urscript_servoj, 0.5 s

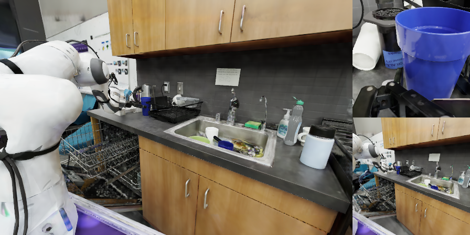R joints 31 63 -7 -58 -81 119 -63, 847 219 79, 74 -63 -26, -65 -76 0, 88. Camera -153 -410 319, 91 32 -28, 34 -94 2
servoj([0.5434, 1.1058, -0.1171, -1.0143, -1.4153, 2.0856, -1.0939])
rq_move(0)

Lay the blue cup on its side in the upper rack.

servoj([0.5442, 1.1301, -0.1186, -0.9840, -1.4160, 2.0913, -1.0974])
rq_move(1)
